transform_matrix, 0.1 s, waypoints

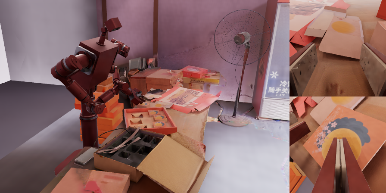R 267 190 66, 40 62 -68, 60 -73 -32, 0. L 260 313 44, 93 -3 -36, -3 -100 -2, 44. Camera 977 -1679 846, -32 88 -34, 94 34 0
right matrix: 0.692 0.603 0.397 0.267 0.283 -0.732 0.619 0.190 0.664 -0.317 -0.678 0.066; gripper: 0.000
left matrix: 0.360 -0.034 0.932 0.260 -0.026 -0.999 -0.026 0.313 0.933 -0.015 -0.360 0.044; gripper: 0.044

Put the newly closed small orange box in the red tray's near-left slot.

right matrix: 0.663 0.647 0.376 0.265 0.322 -0.701 0.636 0.191 0.675 -0.301 -0.673 0.074
left matrix: 0.470 -0.034 0.882 0.292 -0.020 -0.999 -0.029 0.314 0.883 -0.004 -0.470 0.049
